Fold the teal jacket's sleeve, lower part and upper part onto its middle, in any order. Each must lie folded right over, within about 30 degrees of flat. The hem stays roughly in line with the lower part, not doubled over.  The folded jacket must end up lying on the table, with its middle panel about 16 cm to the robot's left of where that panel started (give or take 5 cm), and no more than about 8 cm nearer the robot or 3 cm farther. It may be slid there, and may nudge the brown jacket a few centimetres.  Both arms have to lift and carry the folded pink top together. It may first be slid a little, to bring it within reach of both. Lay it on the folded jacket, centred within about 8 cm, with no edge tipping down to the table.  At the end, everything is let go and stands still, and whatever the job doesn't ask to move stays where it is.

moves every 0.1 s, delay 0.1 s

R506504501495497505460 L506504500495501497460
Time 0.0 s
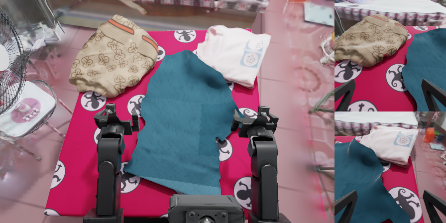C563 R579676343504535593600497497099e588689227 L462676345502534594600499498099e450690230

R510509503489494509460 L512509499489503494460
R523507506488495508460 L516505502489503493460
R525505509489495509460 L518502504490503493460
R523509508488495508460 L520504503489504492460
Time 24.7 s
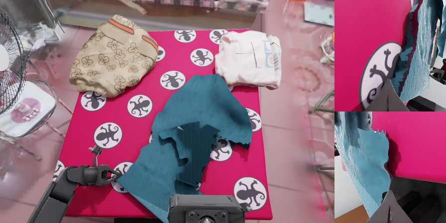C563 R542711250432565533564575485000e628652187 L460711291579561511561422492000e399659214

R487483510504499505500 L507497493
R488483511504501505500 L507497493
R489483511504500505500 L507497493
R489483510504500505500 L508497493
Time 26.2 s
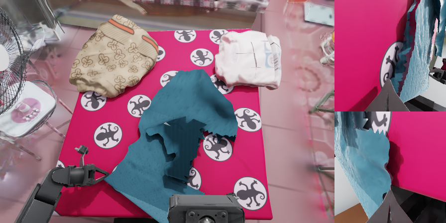C563 R531708258431567527566574486000e620665194 L447707292578561516562422495000e395653212

R468456525507498507500 L489480503
R474451521506498508500 L496475504
R479449520506498508500 L501472505
R487448522507498507500e485517519 L509468508502503499500
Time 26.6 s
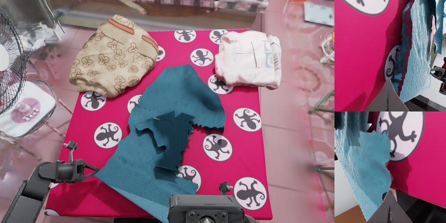C563 R527700264431567527566574486000e614672200 L441700295577561516562422499000e391648213

R490447524507498507500e485517522 L512466511503503499500
R495450531507500507500 L517466515504505498500e491490517
R498452537509499506500 L519466520504505498500e491492522
R500459538508499506500 L521474521503506499500
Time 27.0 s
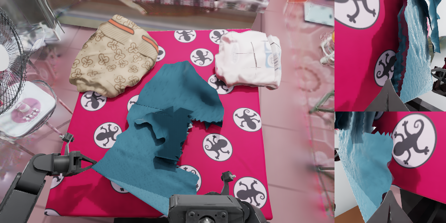C563 R528689272430566527565575486000e612676209 L442691301577562517563422499000e389646218

R501465538507499506500 L522479521502505498500
R502474538506499504500 L524486522502505498500
R502480539506499503500e491509530 L523489524502504498500
R501492537504498503500e490507523 L523498524501504497500e505511531
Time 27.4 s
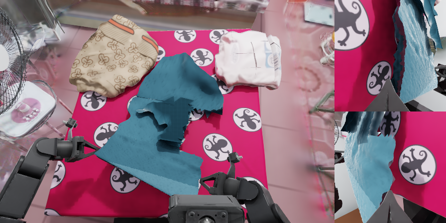C563 R532682285429564529564576490000e612679220 L445686312576562517563423498000e388647228

R501499538503499503500 L523503524501504497500e507511531
R500504532502499503500 L522508520500504498500
R499504528503499503500 L522509516501503498500
R496503519502499503500 L519507509500503497500
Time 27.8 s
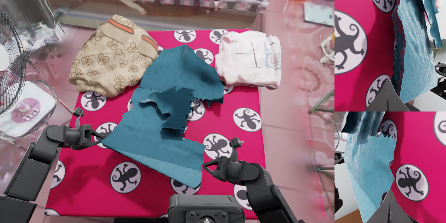C563 R536687296428563529563577489000e611679225 L448689321576562518564423497000e391650237

R494500517502499503500 L518506506500504497500
R492497515503498503500 L516505506501504498500e503503514
R492495514504498503500 L516505505501503498500e502501513
R491493512504498504500 L515503502500504498500
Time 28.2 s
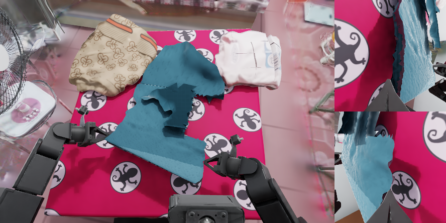C563 R537692300429564529564576488000e611679226 L450693325577562518563422497000e392652241

R489490509504498504500 L514499500500504498500
R489490509504498503500 L514499500500504498500
R490491510504498503500 L515501500500503497500
R490492511504498504500 L515503501501503497500
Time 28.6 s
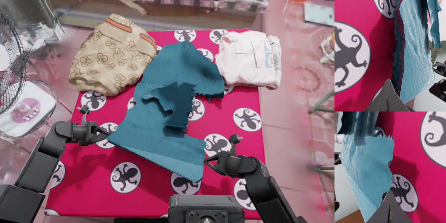C563 R538694302429564529564576488000e611679226 L450694326577562517563422498000e393652243

R489492510504498504500 L515503501501503498500
R489489508504499503500 L515501500501503498500e502501507
R489486507504499504500 L515498499501504498500e501500506
R487484506504498504500 L513495497500504498500
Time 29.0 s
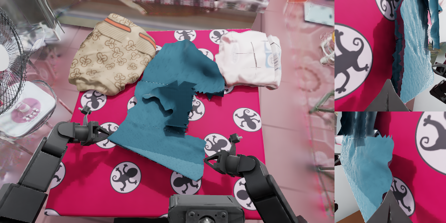C563 R538696303429565529564576488000e611680226 L451696327577561518563422498000e393653243

R487484505504497504500 L512494497501504498500
R487484505504497504500 L513495497501504498500
R487484505504497504500 L512495497501504498500
R487484505504498504500 L512495497501504498500
R487484506504498504500 L513495497500504498500
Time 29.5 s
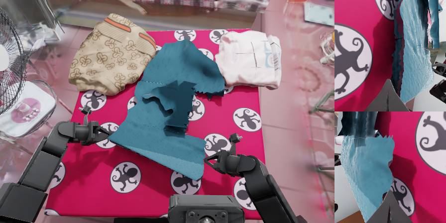C563 R538696303429564530564576488000e611680225 L451696327577561518563422497000e393653243

R487487494504497504500 L512499486500504498500
R487491484504497504500 L512502475501504498500
R488495471503497504500 L513507461500504499500
R489496463503497503500 L514509454499504498500
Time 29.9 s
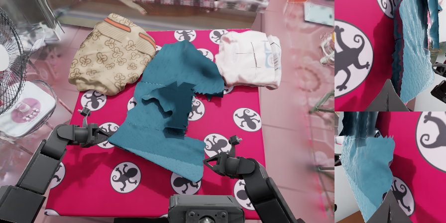C563 R537698298429564530564576488000e611679221 L450699322576562519563423498000e392651240

R490491473504497503500 L516502466500505497500
R487489473504497504500 L514499471501506497500
R485490471505498504500 L512499471502505497500
R483491466503497504500 L510503467500505498500
